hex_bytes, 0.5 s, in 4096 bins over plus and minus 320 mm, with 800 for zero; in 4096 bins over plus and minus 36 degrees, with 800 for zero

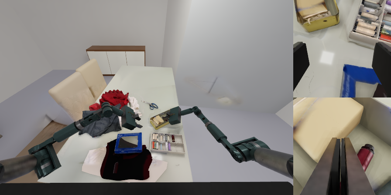R 166 744 563, -71 68 21, 28 0 96, 1. L -49 621 432, 63 76 14, 22 -1 -98, 59. Base. Camera 780, 0 66 76, 100 0 0

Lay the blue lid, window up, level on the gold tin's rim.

80A8027FD7FC8057F6D998008008008008008003FE800800800
